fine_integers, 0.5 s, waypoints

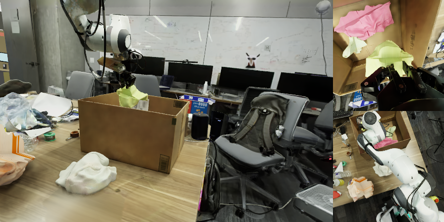R 843 72 315, 39 5 -92, 36 91 20, 28. Camera 3 -264 436, 96 12 -25, 15 -99 9
84314,7185,31492,5613,26983,1795,2769

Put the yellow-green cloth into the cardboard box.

85541,7137,19404,5498,27292,1451,38
